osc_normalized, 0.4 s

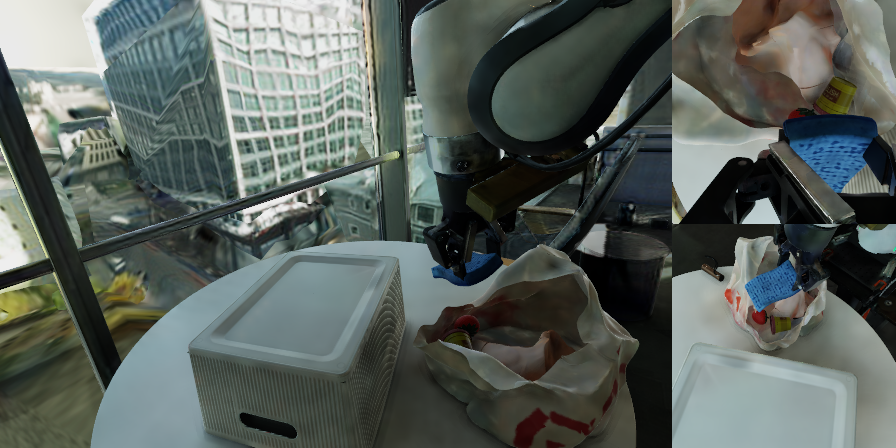R 465 37 243, 6 -26 -96, 21 95 -25, 55. Camera 175 449 498, 80 -50 -34, -56 -82 -11

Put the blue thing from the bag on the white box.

[0.156, 0.238, 0.017, 0.007, -0.090, -0.119, 0.66]
